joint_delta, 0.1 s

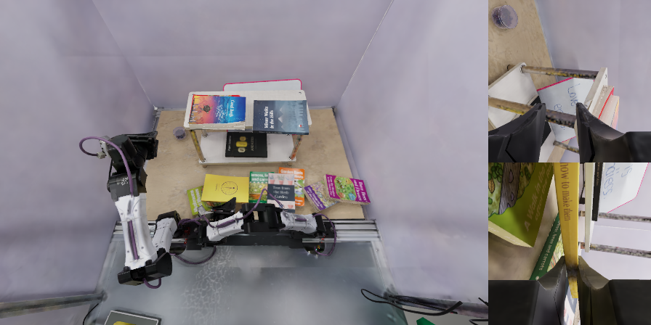R joints 96 142 100 -83 75 39, 122 55 70, 97 -6 -22, 22 -6 97, 9. L joints 15 44 66 -42 1 -75, 266 335 359, 90 22 -37, 41 -17 89, 33. Camera -176 -3 952, 49 1 -87, 0 -100 -1

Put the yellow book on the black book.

R487472483530506458491 L500500500500500500502
